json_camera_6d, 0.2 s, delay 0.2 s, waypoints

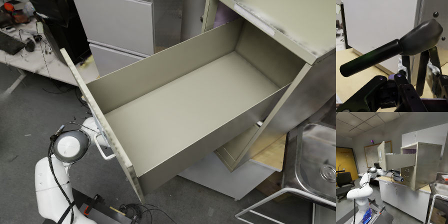R -23 -50 1144, -42 -69 58, 90 -37 22, 33. Camera 1104, 1 -56 -83
{"arm": {"position": [-0.023, -0.050, 1.144], "rotation": [-0.063, -0.617, -0.784, 0.903, -0.370, 0.218], "gripper": 0.033}}

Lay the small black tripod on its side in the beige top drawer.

{"arm": {"position": [-0.082, -0.039, 1.124], "rotation": [-0.236, -0.488, -0.840, 0.823, -0.560, 0.095], "gripper": 0.000}}
